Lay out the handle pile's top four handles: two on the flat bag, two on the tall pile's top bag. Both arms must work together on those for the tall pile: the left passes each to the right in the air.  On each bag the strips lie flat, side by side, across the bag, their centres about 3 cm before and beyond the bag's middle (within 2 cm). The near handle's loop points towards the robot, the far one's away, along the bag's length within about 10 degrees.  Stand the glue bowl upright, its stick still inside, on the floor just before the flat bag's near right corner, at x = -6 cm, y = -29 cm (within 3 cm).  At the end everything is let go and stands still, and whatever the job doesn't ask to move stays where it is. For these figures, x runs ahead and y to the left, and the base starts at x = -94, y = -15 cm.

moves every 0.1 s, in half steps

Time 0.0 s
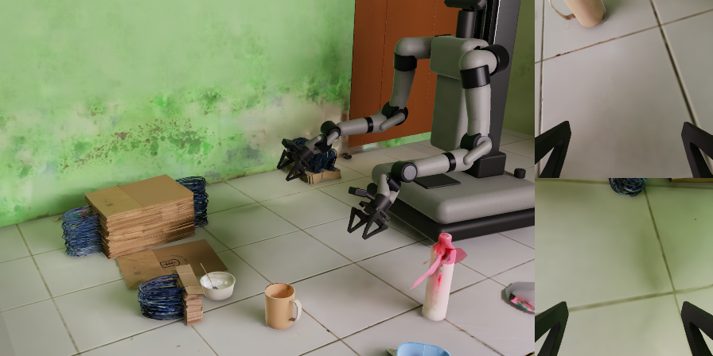C520 R511684777426567488466479591089e623630807 L562687644437567461465521591089e666630697

R513492494506486496500 L505500493500514496476
R524484492514472491500 L508496486498528493476
R530478494519466490500 L514492475495532490488
R530480501521466491500 L506484472495534492500
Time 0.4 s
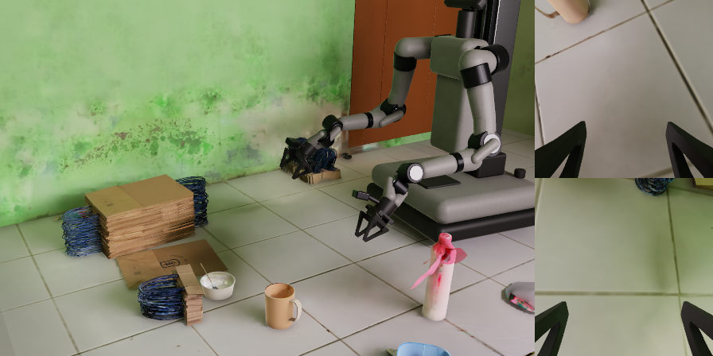C520 R515682774432571481451476584089e623628814 L565688643437571470480522596064e670628690

R528478500521466491500 L502482477496534494500
R526476499521466491500 L507488475495534492500
R524474499521468491500 L512494475495534490500
R524474499521468491500 L511494476497534490500
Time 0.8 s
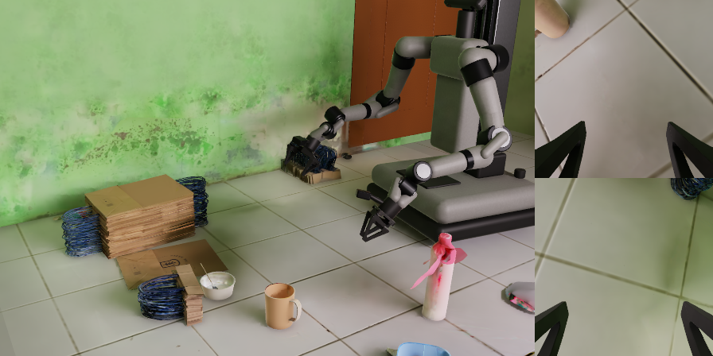C520 R522677771445580474428471563089e618620826 L567687639435575487509524597064e673621679

R524474499520466493500 L510490474495534492500
R523474500520466493500 L509490476495534492500
R525476501521468491500 L511492476497532490500
R524474499520468493500 L511490476497532490500
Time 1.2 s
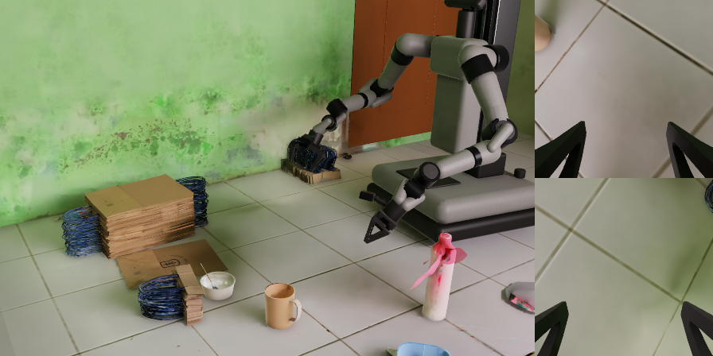C520 R529673769458586472413471539089e612610833 L570686635439579501533524591064e673614672

R522470498520466493500 L509488476495534492500
R522472500520466493500 L509490478495534492500
R520470499520466493500 L509490478497532490500
R519470495517466494500 L509490478497532490500
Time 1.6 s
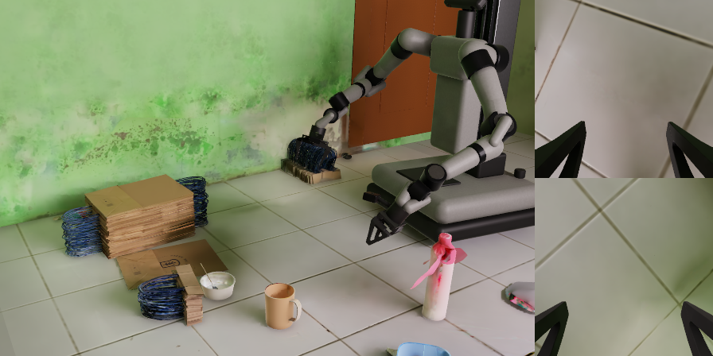C520 R535670768472593476404474514089e606598836 L573686631447584513555523580064e669608668

R521468491515466493500 L506488479497534492500
R520468493517466494500 L505488482498534493500
R523470491517464494500 L501488485499534491500
R523470491518464492500 L500484483498532493500
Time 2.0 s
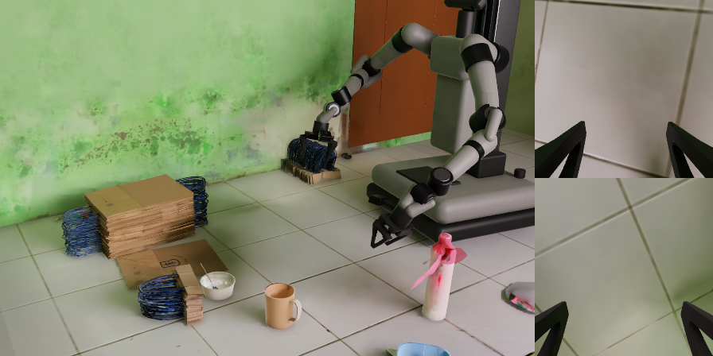C520 R541665765482596481403480490089e602590837 L577687627457588522573519566064e661603668

R522470493518466492500 L495482485498532495500
R520470493515466493500 L491484495500534494500
R515476493515468495500 L489500500501528496500
R517490496515474495500 L492514503503520497500
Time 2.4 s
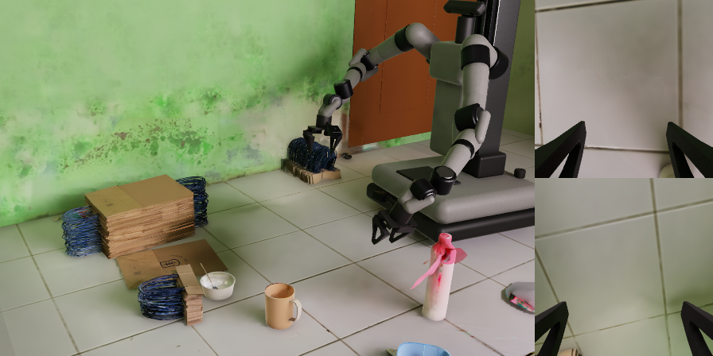C520 R546659763493599489407489466089e599583836 L578682622466590527585517549064e649602670

R514496497512478496500 L497520501502516494500
R506502500507488498500 L499516497501510496500
R504502501504490500500 L495510496502506501500
R507502503506488496500 L495510496
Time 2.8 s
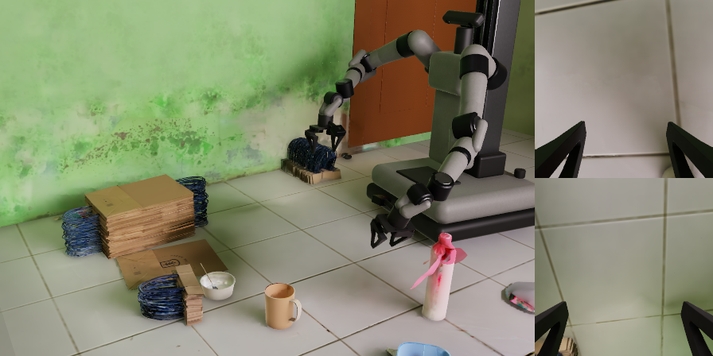C520 R549657762497600494411494455089e598585836 L578686623472591531590514542064e647609669

R511498500508486497500 L499512497499502502500
R511496498508486497500 L500510496
R512496496508484497500 L500506496499504502500
R505496498504488500500 L499504497
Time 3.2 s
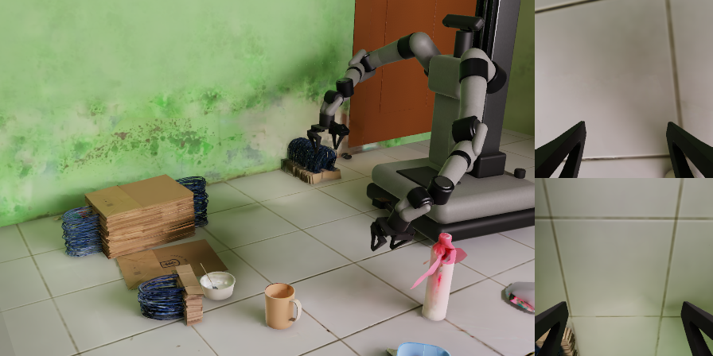C520 R551656762500600499415499447089e598585836 L578687623471591531590514541064e647612669

hold
L496498499
L496496499
L496496499
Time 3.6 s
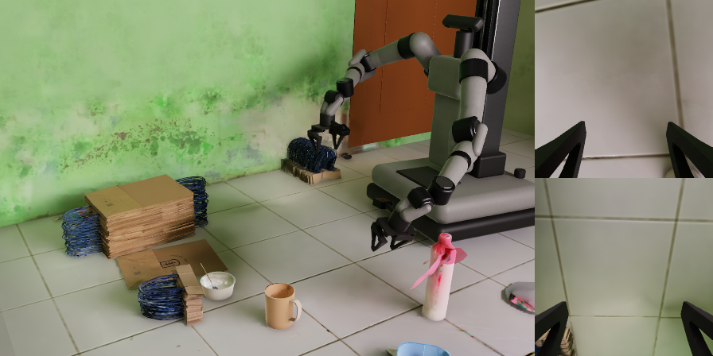C520 R551656762500600499416500446089e597585836 L578687622471591531590515541064e647612669

hold
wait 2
B505500500
B510500500
B515500500
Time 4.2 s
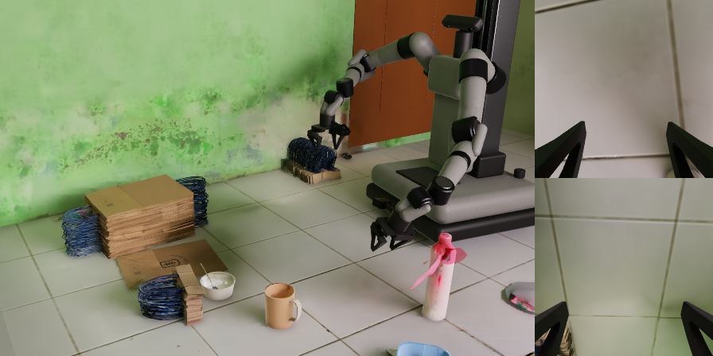C520 R550656761500600499416500445089e597585836 L577687622471590531590515541064e647612669

B518500500
B519500500
B519500500
B519500500
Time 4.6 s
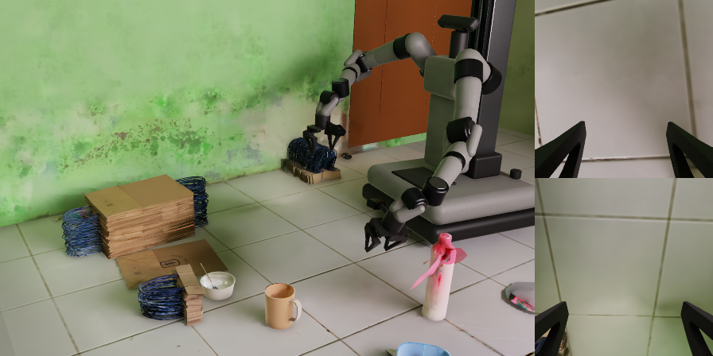C520 R547656760500600499416500445089e593585834 L573687621471590531590515541064e643612667

B519499500
B519499500
B520499499
B520499499
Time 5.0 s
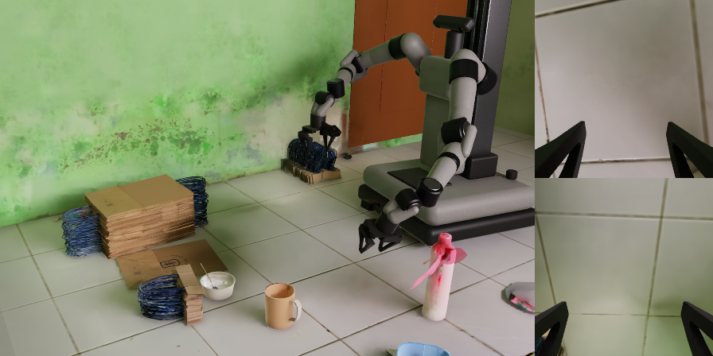C520 R541656758500600499416500445089e588585832 L568687619471590531590515541064e638612665

B520499500
B520499500
B519499500
B519499500
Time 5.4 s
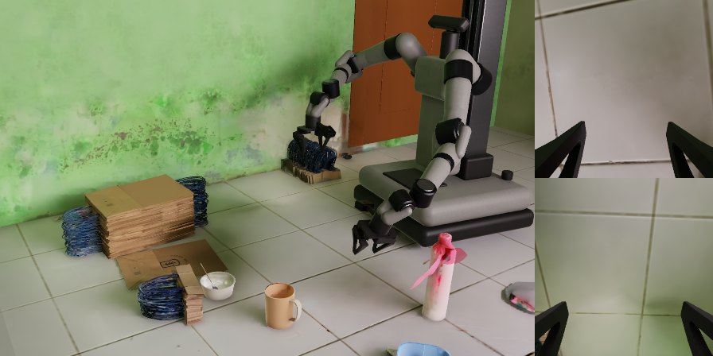C520 R537656756500600499416500445089e584585831 L564687617471590531590515541064e633612664

B519499500
B519499500
B519499499
B519499499
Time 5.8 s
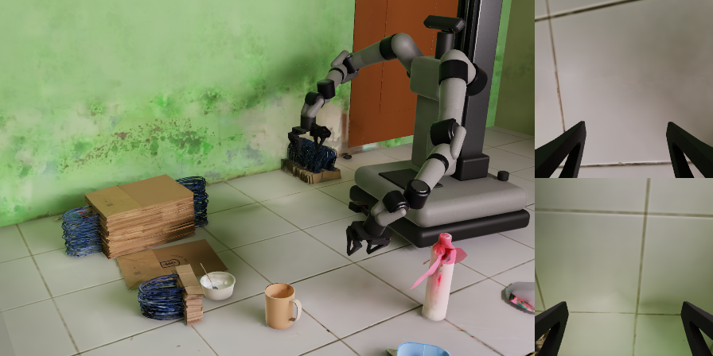C520 R532656755500600499416500445089e578585829 L559687615471590531590515541064e628612662

B520498500
B520498500
B520498500
B520499499
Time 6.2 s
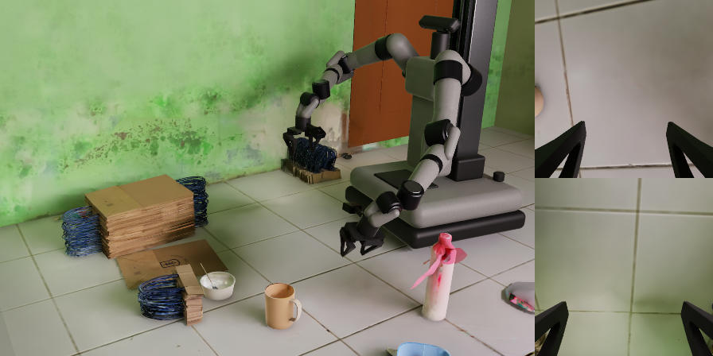C520 R528656753500600499416500445089e574585827 L555687614471590531590515541064e624612660

B519499499
B519499500
B519499500
B519499500
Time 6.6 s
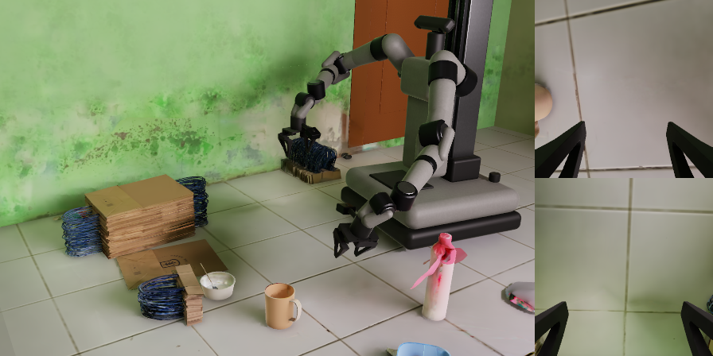C520 R523656751500600499416500445089e569585825 L549687612471590531590515541064e619612658

B520498500
B520498499
B520498499
B519499499
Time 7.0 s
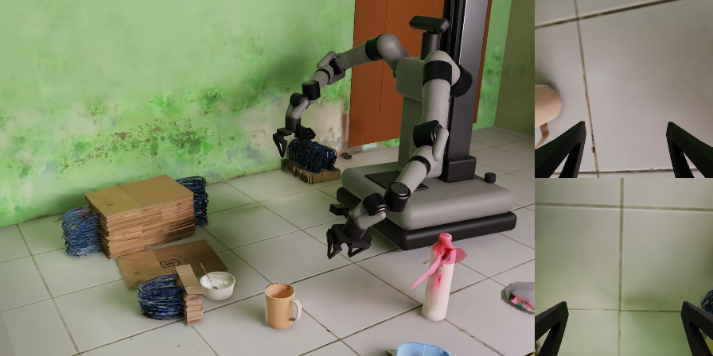C520 R518656750500600499416500445089e565585824 L545687610471590531590515541064e614612657

B519499500
B519499500
B519499500
B520499500
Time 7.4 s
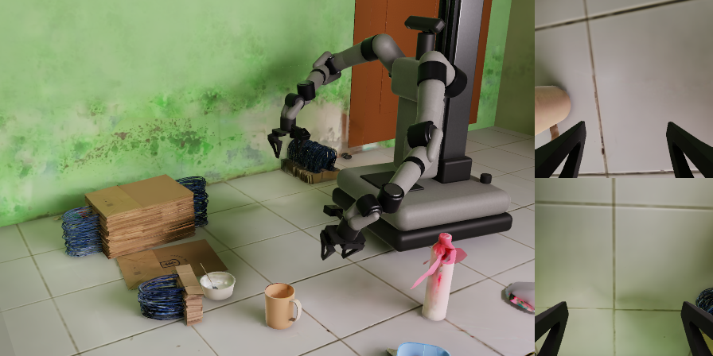C520 R514656748500600499416500445089e560585822 L540687609471590531590515541064e610612655

B520498499
B520498499
B519498500
B519498500
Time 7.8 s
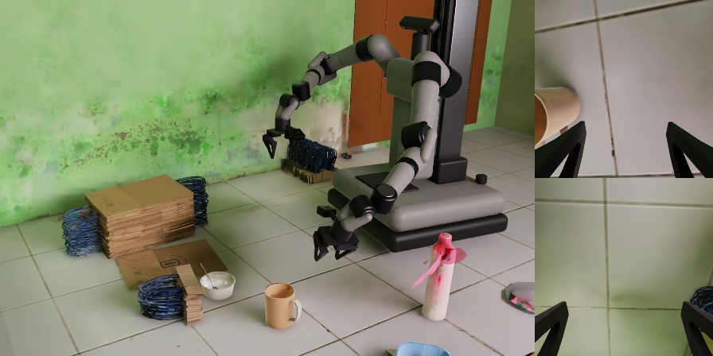C520 R509656747500600499416500445089e555585821 L535687607471590531590515540064e605612653

B519499500
B519499499
B520499499
B520499500
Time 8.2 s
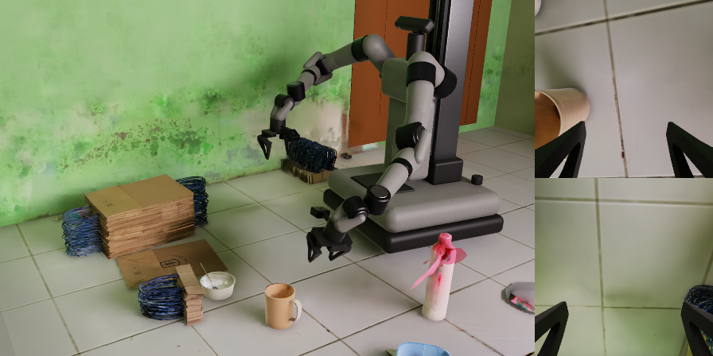C520 R504656745500600499416500445089e551585819 L531687606471590531590515540064e600612652

B520499500
B519498500
B519498499
B519498499
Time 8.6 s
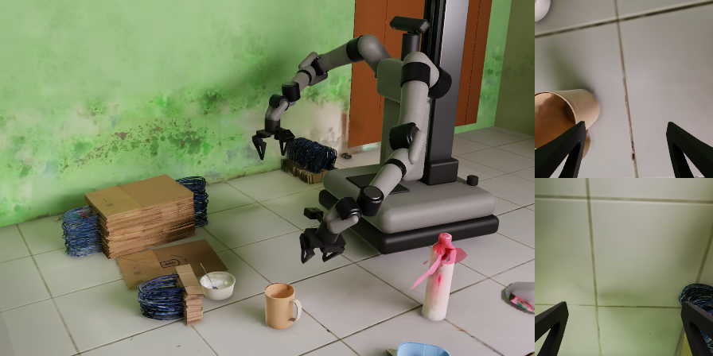C520 R500656743500600499416500446089e546585817 L526687604471590531590515540064e595612650

B519499500
B519499500
B519499500
B520499499
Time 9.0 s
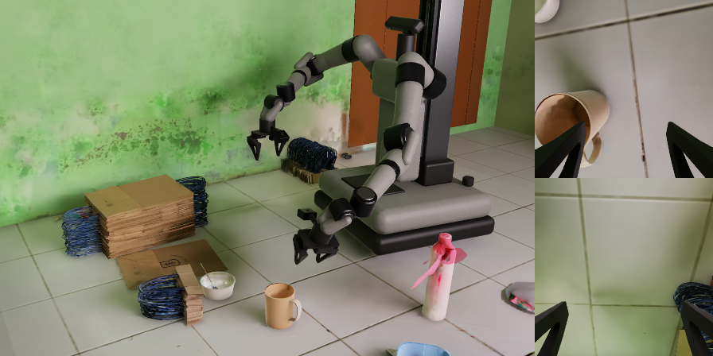C520 R495656742500600499416500446089e542585816 L521687602471590531590515540064e591612648

B520498499
B520498500
B520498500
B519499499
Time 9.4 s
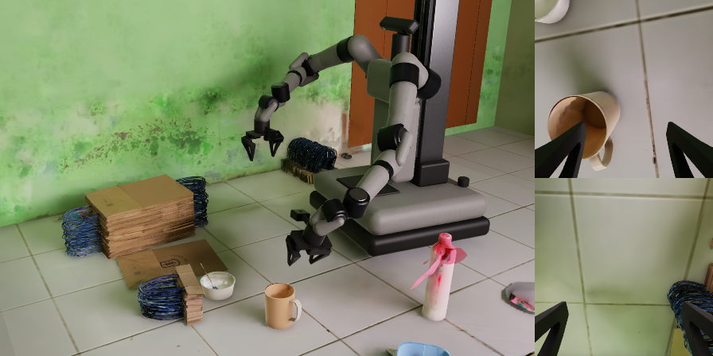C520 R490656740500600499416500446089e537585814 L516687601471590531590515540064e586612647

B519499500
B519499500
B519499499
B519498499
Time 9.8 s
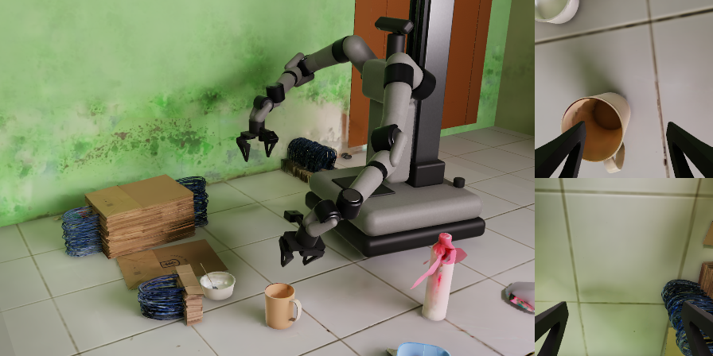C520 R486656739500600499416500446089e533585812 L512687599471590531590515540064e581612645

B520498500
B520498500
B520499500
B520499500
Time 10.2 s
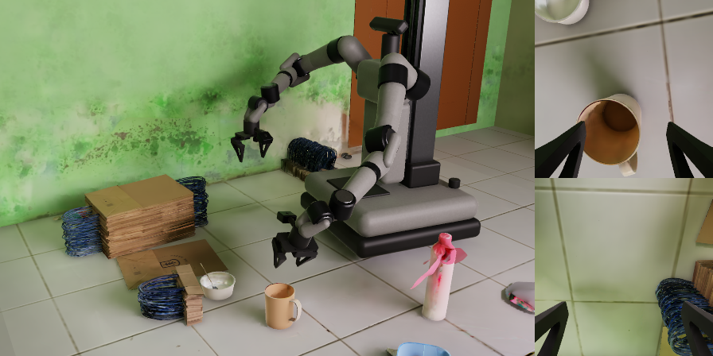C520 R481656737500600499416500446089e528585811 L507687598471590531590515540064e577612644

B519499499
B519499499
B519498500
B519498500
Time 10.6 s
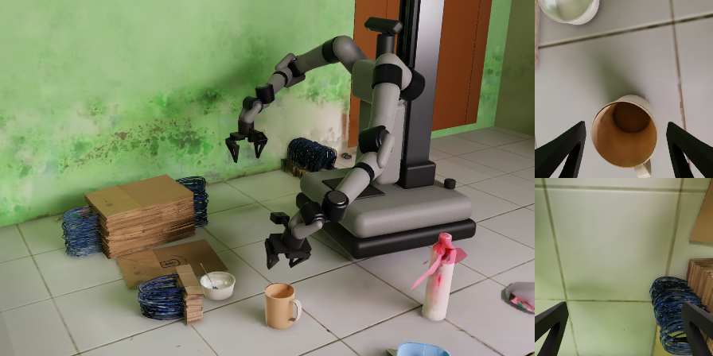C520 R477656736500600499416500446089e524585809 L503687596471590531590515540064e572612642

B519498500
B519499499
B520499499
B520499499
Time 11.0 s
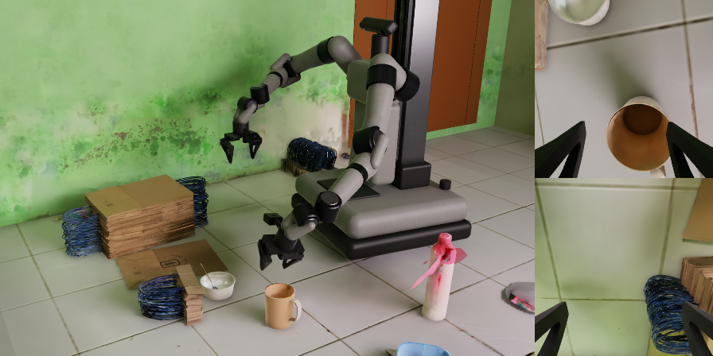C520 R472656734500600499416500446089e519585808 L497687594471590531590515540064e567612640

B520499500
B520498500
B519498500
B519498499
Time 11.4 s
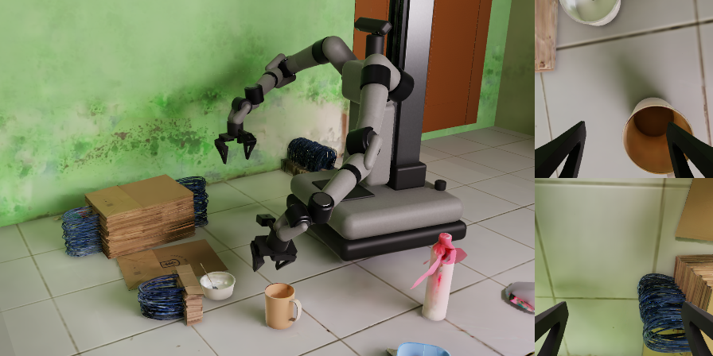C520 R467656732500600499416500446089e514585806 L493687593471590531590515540064e562612639

B519499499
B519499500
B519499500
B519499500
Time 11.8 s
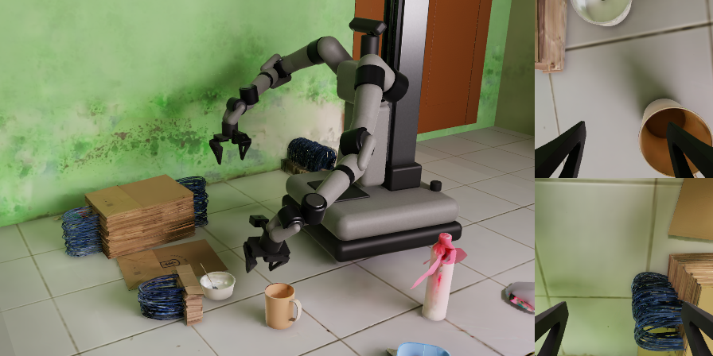C520 R463656731500600499416500446089e510585804 L488687591471590532591515540064e558612637

B520498500
B520498499
B520498499
B520498500
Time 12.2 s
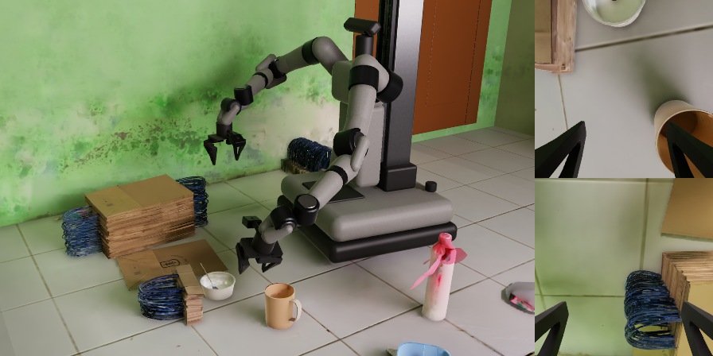C520 R458656729500600499416500446089e505585803 L484687590471590532591515540064e554612636

B519499500
B519499500
B519499499
B519499499
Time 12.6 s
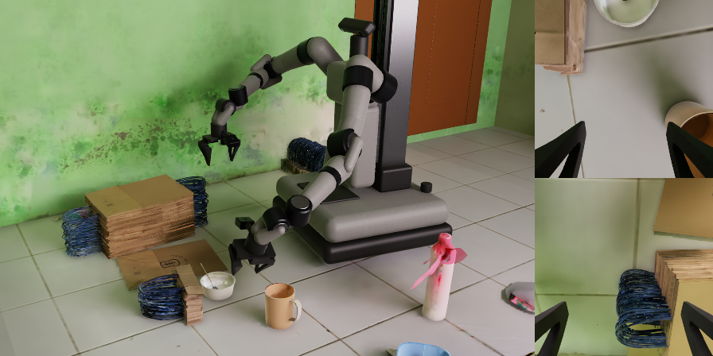C520 R453656728500600499416500446089e500585801 L478687588471590532591515540064e548612634

B520498500
B520498500
B520498500
B519498500
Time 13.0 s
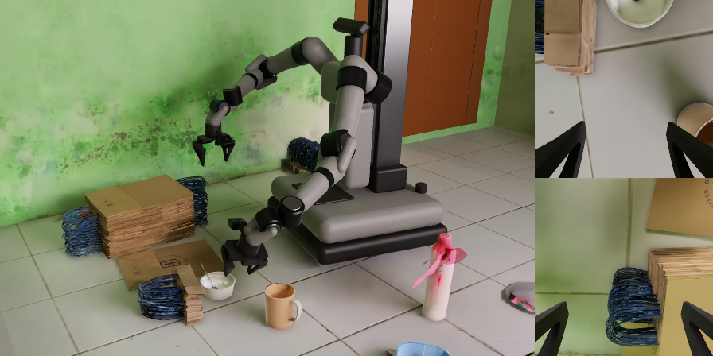C520 R449656726500600499416500446089e496585800 L474687587471590532591515540064e544612632

B519499499
B519499499
B519499500
B519499500
